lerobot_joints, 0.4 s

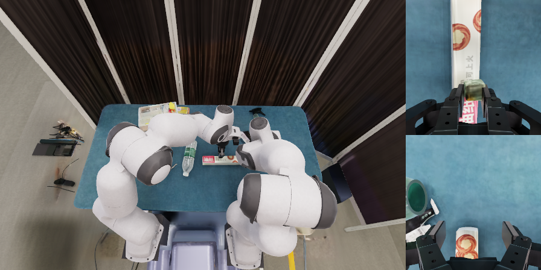R joints -26 -11 18 -159 -26 149 55, 385 -340 138, 3 -29 -96, -100 -8 -1, 64. L joints -27 18 -14 -123 -6 132 4, 384 -115 109, -21 -1 -98, -98 -8 21, 19. Camera -100 -48 1187, 48 3 -87, 6 -100 0
{"right_j1.pos": -25.9, "right_j2.pos": -11.4, "right_j3.pos": 18.0, "right_j4.pos": -159.0, "right_j5.pos": -26.1, "right_j6.pos": 149.5, "right_j7.pos": 54.8, "right_grip.pos": 76, "left_j1.pos": -27.2, "left_j2.pos": 18.0, "left_j3.pos": -13.7, "left_j4.pos": -123.4, "left_j5.pos": -5.6, "left_j6.pos": 132.3, "left_j7.pos": 3.9, "left_grip.pos": 23}

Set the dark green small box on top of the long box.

{"right_j1.pos": -25.9, "right_j2.pos": -11.4, "right_j3.pos": 18.0, "right_j4.pos": -159.0, "right_j5.pos": -26.1, "right_j6.pos": 149.5, "right_j7.pos": 54.8, "right_grip.pos": 76, "left_j1.pos": -27.3, "left_j2.pos": 23.4, "left_j3.pos": -13.3, "left_j4.pos": -123.2, "left_j5.pos": -4.7, "left_j6.pos": 137.2, "left_j7.pos": 4.6, "left_grip.pos": 0}
